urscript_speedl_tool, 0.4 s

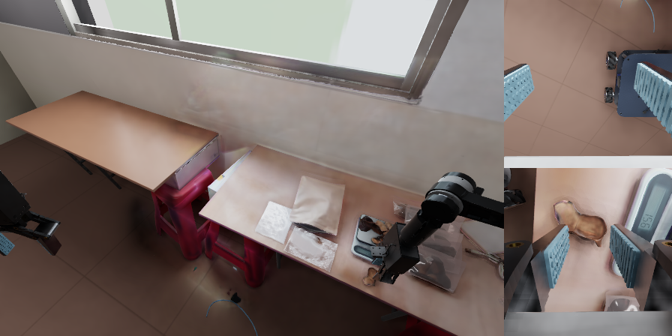R 384 714 342, 5 99 12, 25 -13 96, 38. L -443 450 254, -1 100 -3, 100 1 1, 84. Base. Camera 764, 0 66 75, 100 0 0

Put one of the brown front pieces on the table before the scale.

speedl(in_tool([-0.040, 0.135, 0.002, 0.16, -0.05, -0.31]), a=5) # right
rq_move(134) # right
speedl(in_tool([0.000, 0.000, 0.000, 0.00, 0.00, 0.00]), a=5) # left
rq_move(0) # left
set_base([0.000, 0.000, -0.002])
